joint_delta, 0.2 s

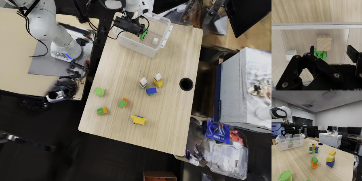R joints 12 -11 -4 -143 1 134 -64, 449 67 143, 0 1 -100, -95 31 0, 77. Camera 531 -458 876, -3 22 -98, 99 12 0

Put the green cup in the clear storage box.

R471426480482471441483499
